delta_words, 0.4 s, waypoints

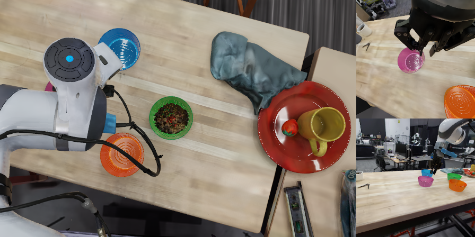R -236 736 103, -24 97 -1, 97 24 -7, 31. Camera 823, 0 100 5, 100 0 0

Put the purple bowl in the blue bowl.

R left 9 down 42 tipaway 1 close 31
